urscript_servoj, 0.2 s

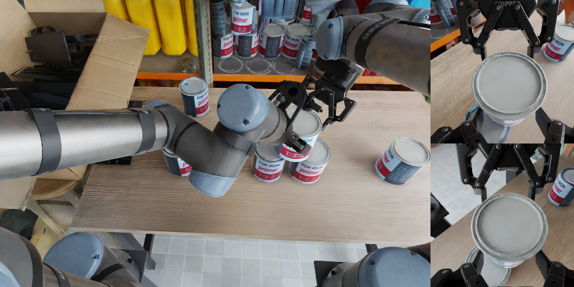R joints -76 -93 -108 -91 122 -128, 385 -200 203, -43 44 -79, 71 70 0, 76. L joints -127 -87 -131 -14 85 6, 328 -144 205, 44 -44 -78, -71 -70 0, 76. Camera -109 4 754, 60 6 -80, 6 -100 -3
servoj([-1.3338, -1.6318, -1.8790, -1.5887, 2.1225, -2.2321]) # right
rq_move(33) # right
servoj([-2.2145, -1.5152, -2.2857, -0.2490, 1.4817, 0.1116]) # left
rq_move(32) # left

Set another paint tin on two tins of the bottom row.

servoj([-1.3275, -1.6357, -1.8991, -1.5673, 2.1299, -2.2289]) # right
rq_move(34) # right
servoj([-2.2124, -1.5341, -2.2928, -0.2126, 1.4799, 0.1125]) # left
rq_move(33) # left
